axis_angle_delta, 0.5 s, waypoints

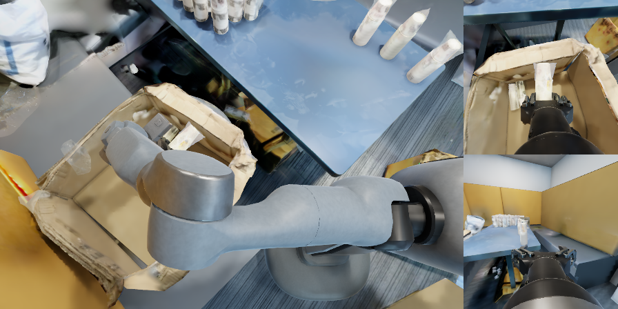R 305 -441 444, 89 39 -25, 41 -91 2, 103. L 242 662 265, 24 -16 -96, -73 -68 -7, 50. Camera -23 470 1091, 28 0 -96, -1 -100 0

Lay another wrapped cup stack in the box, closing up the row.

left position: 2.0 6.7 -11.9; rotation: 0.77 0.01 0.64 19.0; gripper: 1.0
